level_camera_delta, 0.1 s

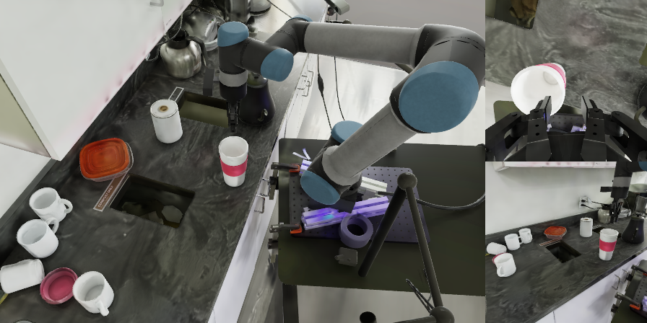R -27 807 803, -1 100 -7, 2 7 100, 38. Camera 1018, 0 78 63, 100 0 0

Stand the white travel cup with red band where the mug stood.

R501502497500499499499
